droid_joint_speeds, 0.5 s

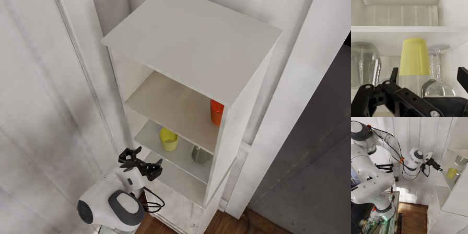R joints -44 -45 67 -147 -30 175 80, 545 201 81, 84 -25 -48, 28 96 0, 88. Camera 91 -24 1077, 53 15 -83, 27 -96 -1

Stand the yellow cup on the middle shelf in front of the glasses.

[0.00, -0.01, 0.00, -0.01, 0.06, 0.01, -0.05, 0.00]
